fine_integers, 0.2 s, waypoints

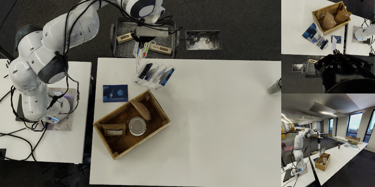R 465 255 358, -15 -37 -92, -97 -11 21, 0. Camera 485 -289 1517, -1 26 -97, 100 4 0
46478,25500,35836,20845,-17919,1770,4

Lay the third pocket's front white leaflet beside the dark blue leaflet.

43219,26153,35556,21726,-15385,2820,0
